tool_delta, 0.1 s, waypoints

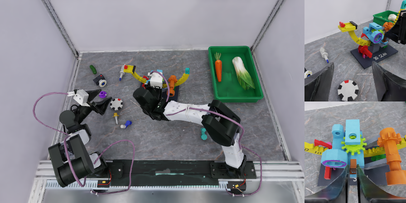R -13 799 520, 18 25 95, 98 1 -18, 9. L -251 744 450, 63 -15 76, 77 -1 -64, 65. Camera 948, -4 88 48, 100 4 0

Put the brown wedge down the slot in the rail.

R485499504500498499493 L501500500500500501501
